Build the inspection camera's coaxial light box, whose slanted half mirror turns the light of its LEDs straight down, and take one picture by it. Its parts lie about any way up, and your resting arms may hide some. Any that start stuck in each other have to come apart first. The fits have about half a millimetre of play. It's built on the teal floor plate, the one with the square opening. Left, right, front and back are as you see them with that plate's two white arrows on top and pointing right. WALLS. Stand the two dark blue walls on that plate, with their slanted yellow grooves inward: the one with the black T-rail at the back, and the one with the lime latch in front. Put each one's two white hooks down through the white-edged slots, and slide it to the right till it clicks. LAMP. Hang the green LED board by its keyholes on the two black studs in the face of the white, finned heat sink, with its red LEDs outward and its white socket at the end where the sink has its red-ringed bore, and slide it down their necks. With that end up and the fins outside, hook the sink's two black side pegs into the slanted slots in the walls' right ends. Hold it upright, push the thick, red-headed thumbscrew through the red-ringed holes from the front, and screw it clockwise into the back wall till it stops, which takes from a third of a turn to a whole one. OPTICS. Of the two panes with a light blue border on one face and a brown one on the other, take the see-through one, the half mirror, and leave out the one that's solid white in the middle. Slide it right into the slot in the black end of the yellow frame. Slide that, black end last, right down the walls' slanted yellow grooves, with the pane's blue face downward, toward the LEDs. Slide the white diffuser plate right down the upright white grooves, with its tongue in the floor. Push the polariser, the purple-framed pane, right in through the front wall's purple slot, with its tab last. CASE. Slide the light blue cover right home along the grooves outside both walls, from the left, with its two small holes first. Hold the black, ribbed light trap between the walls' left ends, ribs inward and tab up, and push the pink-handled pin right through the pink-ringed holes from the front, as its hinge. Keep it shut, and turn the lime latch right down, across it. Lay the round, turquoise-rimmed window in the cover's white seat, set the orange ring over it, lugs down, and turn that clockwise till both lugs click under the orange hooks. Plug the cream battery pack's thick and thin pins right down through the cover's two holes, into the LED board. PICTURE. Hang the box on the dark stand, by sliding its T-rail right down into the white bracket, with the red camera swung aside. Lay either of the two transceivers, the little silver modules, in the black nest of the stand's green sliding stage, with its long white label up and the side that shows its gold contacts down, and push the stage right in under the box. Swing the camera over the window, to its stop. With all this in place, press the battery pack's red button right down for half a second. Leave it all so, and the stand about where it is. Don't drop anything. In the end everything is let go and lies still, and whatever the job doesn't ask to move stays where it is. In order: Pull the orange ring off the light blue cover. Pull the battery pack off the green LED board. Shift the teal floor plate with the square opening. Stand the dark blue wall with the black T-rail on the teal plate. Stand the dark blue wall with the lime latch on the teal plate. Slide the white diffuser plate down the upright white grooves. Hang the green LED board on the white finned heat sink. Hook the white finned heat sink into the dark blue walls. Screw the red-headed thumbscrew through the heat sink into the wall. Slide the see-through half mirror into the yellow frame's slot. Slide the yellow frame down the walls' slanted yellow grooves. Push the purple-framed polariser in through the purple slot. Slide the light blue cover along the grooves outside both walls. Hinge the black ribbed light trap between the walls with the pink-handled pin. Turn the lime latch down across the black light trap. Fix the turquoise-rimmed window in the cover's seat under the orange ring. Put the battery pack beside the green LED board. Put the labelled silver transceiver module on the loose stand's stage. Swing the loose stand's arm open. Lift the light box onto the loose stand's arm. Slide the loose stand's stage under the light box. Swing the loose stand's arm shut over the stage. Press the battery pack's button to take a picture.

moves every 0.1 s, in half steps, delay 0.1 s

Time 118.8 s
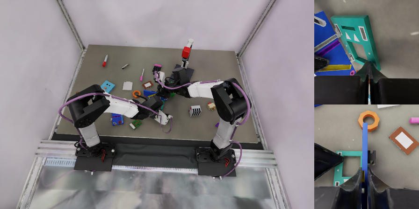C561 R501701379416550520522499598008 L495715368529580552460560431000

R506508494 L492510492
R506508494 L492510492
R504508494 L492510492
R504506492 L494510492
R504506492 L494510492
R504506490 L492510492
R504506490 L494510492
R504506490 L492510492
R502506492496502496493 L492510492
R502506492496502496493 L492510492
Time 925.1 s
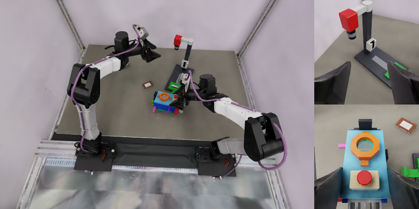C561 R522683360411537526532513594074 L506659422595505532532497405065

R481406523533492514490 L542538504496504504500
R481406525533492514490 L536536506496504504500
R481410523533492514490 L532534508496502504500
R485426517527492513490 L530530509
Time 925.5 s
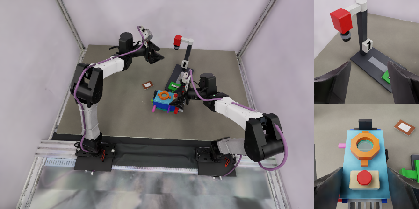C561 R521678362410533528532508594074 L510660421595506529530497405065

R486452507518492509490 L530532509496502504500
R492480500510494506490 L532534506496504504500
R496498500 L526532509
R500504502 L520532509
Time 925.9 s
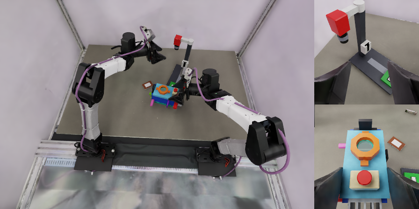C561 R520671363407526527528501596074 L513661420596507528528497404065

R500506502 L516532507
R500508502 L514528509
R502510502 L514526507
R502510502 L508518504
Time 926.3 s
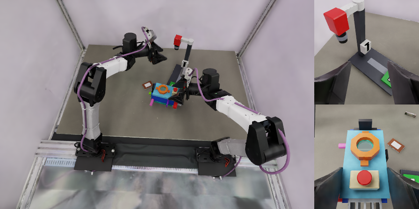C561 R519671363407526527528501596074 L515664421596508527528496404065

R502510502 L504506502
R502510500 L500494500
R502510500 L498490502
R502510500 L500492500
